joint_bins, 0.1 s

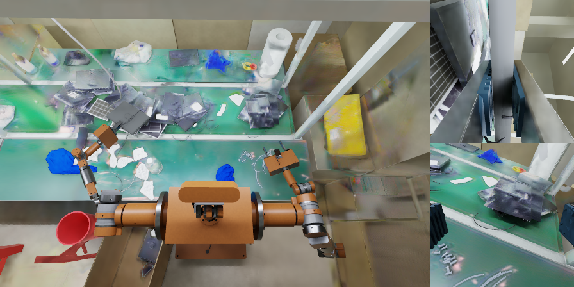R joints 74 -58 -83 -131 29 44 -8, 379 -350 232, 91 20 -37, 30 -93 23, 88. L joints -96 -62 65 -67 -107 66 0, 566 578 134, 82 -56 -12, 12 -5 99, 11. Camera -33 -8 1342, 36 -1 -93, 0 -100 1

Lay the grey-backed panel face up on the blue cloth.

136 142 123 129 149 126 127 255 132 127 128 115 127 136 131 0
